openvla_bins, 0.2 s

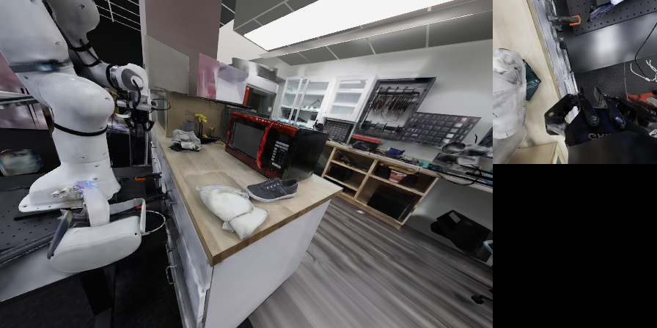R -607 -165 794, -15 95 29, -92 -3 -39, 34. Camera 317, 19 -91 -36

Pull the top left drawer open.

100 151 157 134 119 127 99
